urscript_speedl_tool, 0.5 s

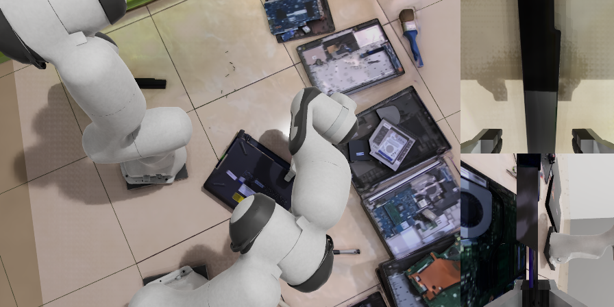R 178 1010 87, -54 36 -76, -21 -93 -30, 2. L -378 1075 424, 31 95 -1, 1 0 100, 58. Camera 1123, 0 99 16, 100 0 0

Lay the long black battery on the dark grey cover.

speedl(in_tool([0.000, -0.002, 0.000, 0.00, 0.00, 0.00]), a=5) # right
rq_move(255) # right
speedl(in_tool([-0.001, 0.001, 0.000, 0.00, 0.00, 0.00]), a=5) # left
rq_move(60) # left
